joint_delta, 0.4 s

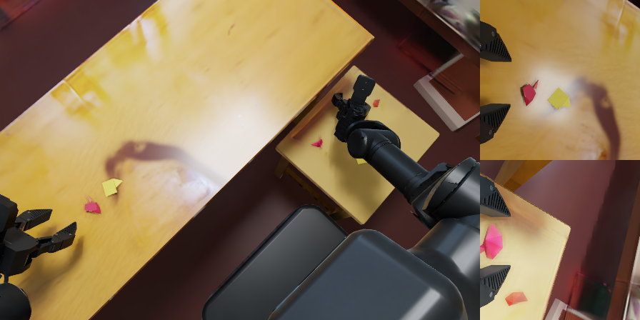R joints 10 -18 -8 -64 -58 0 -36, 287 -574 -260, 28 -58 -77, -90 -43 -1, 65. L joints -39 53 -33 -98 -4 46 -78, 508 271 82, 18 -39 -90, -94 -34 -4, 56. Camera 198 21 904, 16 -16 -97, -69 -72 0

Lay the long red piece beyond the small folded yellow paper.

R502499500499498500498501 L592533653643644277486501
